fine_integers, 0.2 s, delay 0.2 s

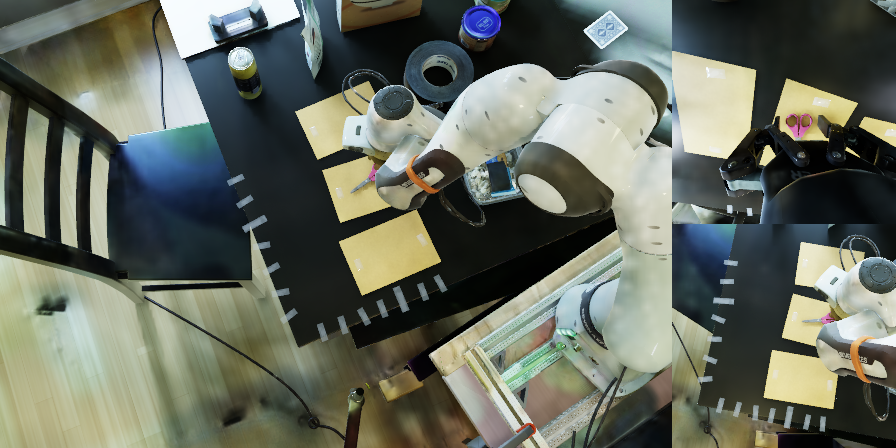R 510 157 15, 0 0 -100, -100 -10 0, 68. Camera 152 485 1383, 22 -12 -97, -54 -84 -1
51008,15660,1518,-23254,21090,-49,6815

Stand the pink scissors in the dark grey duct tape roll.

51036,15671,1449,-23258,21089,-46,3664
